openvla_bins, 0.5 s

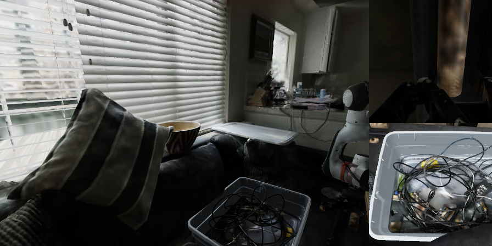R 890 493 942, 3 98 22, -70 -14 70, 48. Camera 415, -3 -98 -21

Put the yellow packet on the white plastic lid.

128 128 128 128 128 128 140
